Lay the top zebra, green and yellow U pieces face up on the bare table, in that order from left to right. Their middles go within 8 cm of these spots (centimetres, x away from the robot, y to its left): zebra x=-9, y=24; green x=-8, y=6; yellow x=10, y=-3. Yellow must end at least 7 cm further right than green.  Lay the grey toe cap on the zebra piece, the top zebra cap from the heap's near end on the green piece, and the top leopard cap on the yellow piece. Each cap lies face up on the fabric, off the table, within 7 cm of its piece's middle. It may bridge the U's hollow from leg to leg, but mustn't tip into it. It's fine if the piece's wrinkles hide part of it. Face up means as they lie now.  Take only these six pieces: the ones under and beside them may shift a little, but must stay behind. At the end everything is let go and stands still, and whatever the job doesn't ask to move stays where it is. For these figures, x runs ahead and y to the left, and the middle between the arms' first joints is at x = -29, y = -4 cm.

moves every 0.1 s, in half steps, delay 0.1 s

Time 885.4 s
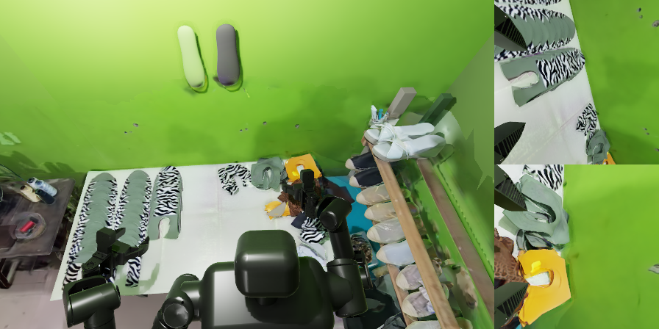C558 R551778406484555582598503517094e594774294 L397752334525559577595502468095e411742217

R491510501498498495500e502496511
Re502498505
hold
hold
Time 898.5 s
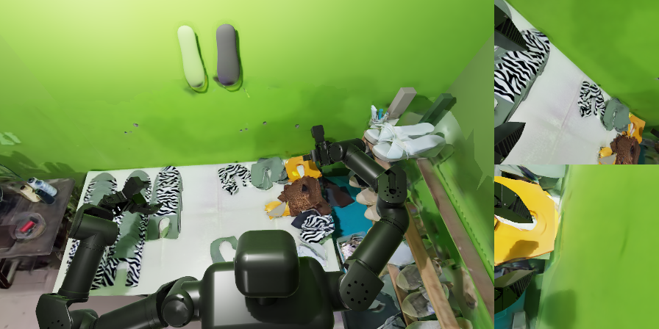C558 R579779436498586550598492518068e611698337 L410754376547570553559519422095e380715258

L559558572490536522500e498446627
L565562566490538522500e512450630
L570566559492538523500e526454628
L564566553493538525500e538456624
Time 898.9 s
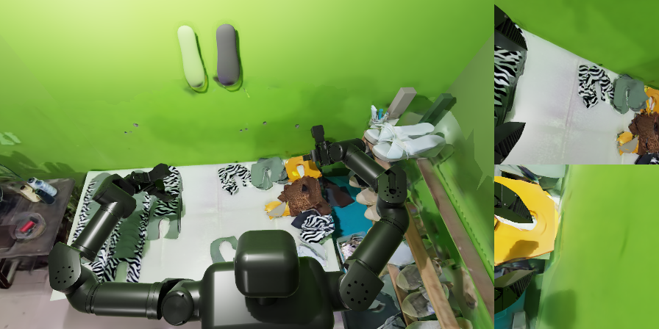C558 R579779436498586550598492518068e611698337 L425768392547582533528521406095e382703288

L570564549493540525500e551462623
L570570541492540527500e563470619
L569570532494540528500e573476610
L568566525495542526500e580482602
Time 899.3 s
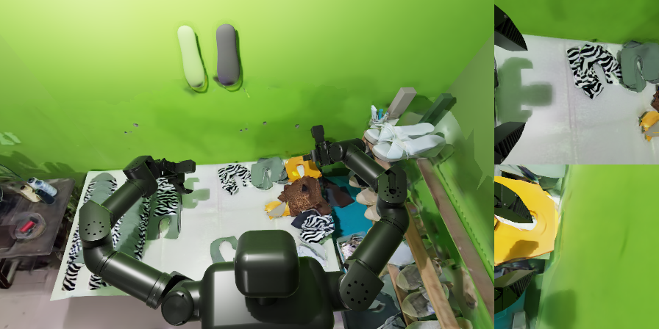C558 R579779436498586550598492518068e611698337 L439778400540590518499521402095e392697310

L566562522497542526500e587488593
L565558519497540525500e591494582
L567552516498540523500e593498572
L562546512500538523500e593502561
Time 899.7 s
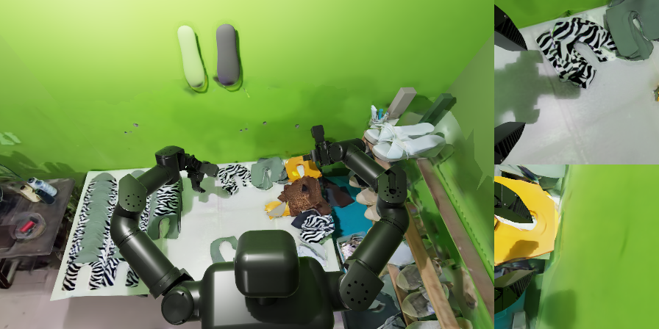C558 R579779436498586550598492518068e611698337 L456791405525597505462515409095e412694330

L561542507501536522500e590504550
L559536507499536519500e587508542
L556530505500534517500e581510534
L551524501501530515500e574508525
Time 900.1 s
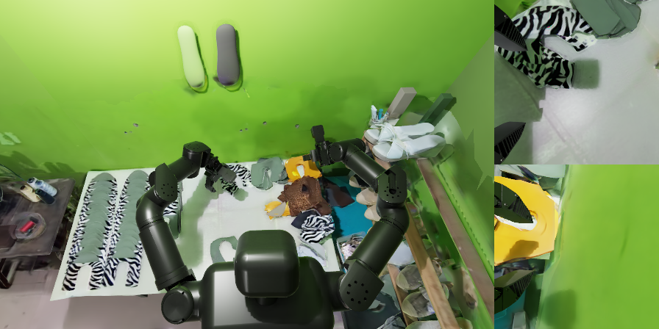C558 R579779436498586550598492518068e611698337 L468797406514599501440509421095e428695339

L545520499502526513500e563506519
L538516501502522511500e553508513
L530514500501516509500e543508509
L522510499500512506500e532506505
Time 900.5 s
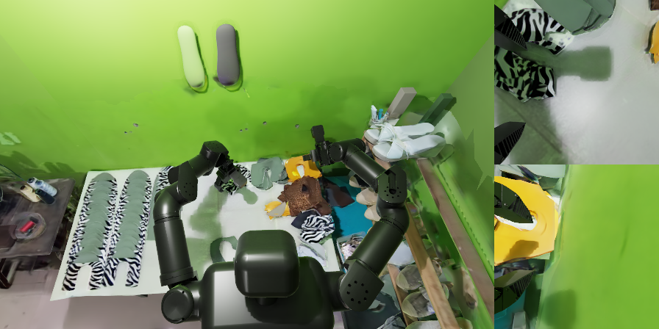C558 R579779436498586550598492518068e611698337 L478801406505600500426504433095e441696342

L511506500501508504500e518504502
L503504499e504500499
hold
hold
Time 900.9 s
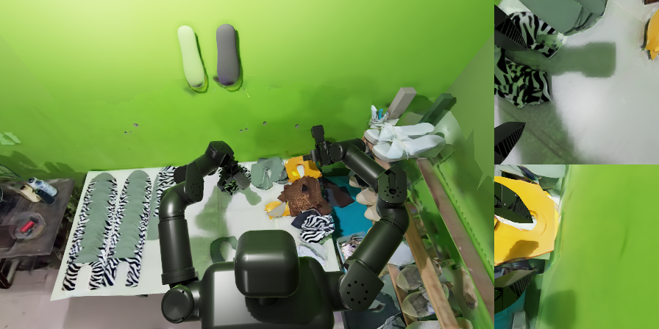C558 R579779436498586550598492518068e611698337 L480802406502600500423502437095e444697343

hold
hold
L504512495498500499468
L507522492498500499468
L506518494498500499473
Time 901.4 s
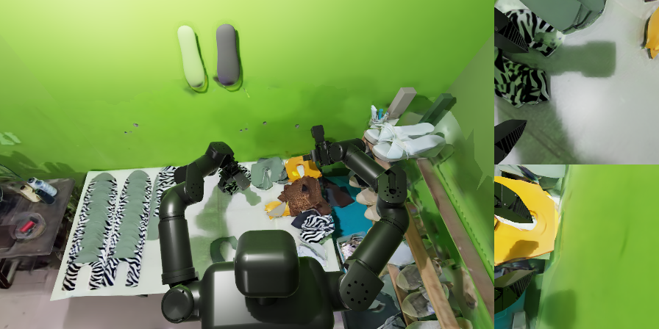C558 R579779436498586550598492518068e611698337 L480803406503600499423502437083e444698343

L504516499500500500488e485524501
L501516503e481530499
L507516498
L506512500
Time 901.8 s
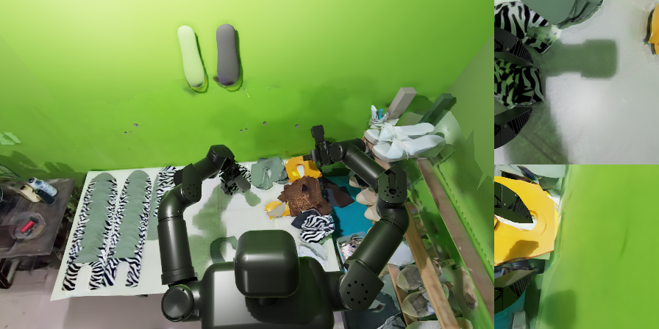C558 R579779436498586550598492518068e611698337 L480807405502600499422501437063e443702343

L501508503
L501506503
L501502503501500498494e485518499
L503498503501500498494e482518498
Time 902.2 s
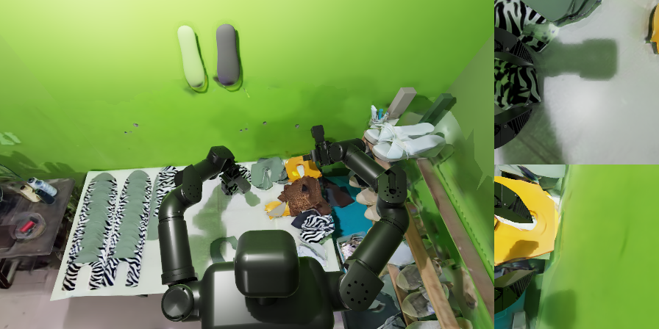C558 R579779436498586550598492518068e611698337 L480809405502600499422501437063e443704343

L506498500499498497489
L504496499498500499490
L500498500500500500479
L499498502500500500480
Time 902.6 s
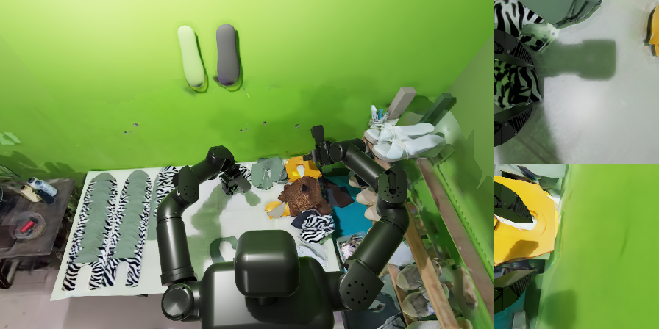C558 R579779436498586550598492518068e611698337 L481809405503600499423501437059e441706343

L497498501500500500482
L497500501500500500483
L496502501500500500486
L498502499500498500486
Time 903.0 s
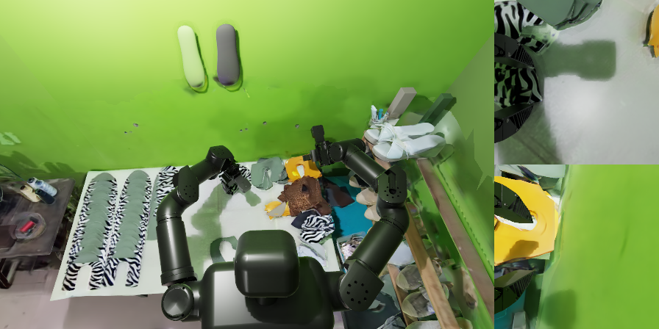C558 R579779436498586550598492518068e611698337 L481808405503600499422502437053e441706343

L498502499500498500487
L498500499
L498498499
L487494495
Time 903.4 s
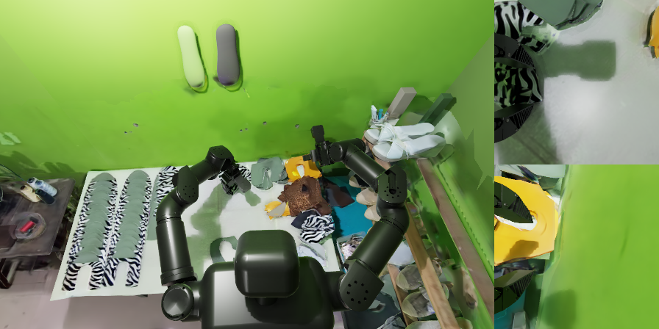C558 R579779436498586550598492518068e611698337 L481808405504600499423502436053e439706343

L477492492e467498492
L479492492e467500492
L491488490
L489486490
